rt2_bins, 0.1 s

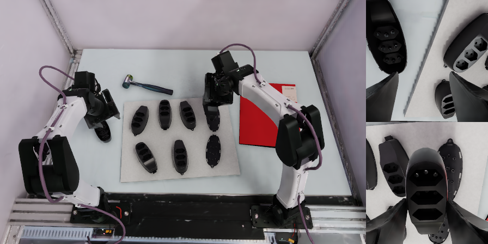R 393 -75 125, 41 25 -88, 6 -97 -25, 52. L 320 310 101, 39 -5 -92, 41 -88 23, 68. Camera -160 21 945, 49 1 -87, 2 -100 0

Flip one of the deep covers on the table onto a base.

0 129 130 121 125 127 129 222 128 131 122 131 129 129 59
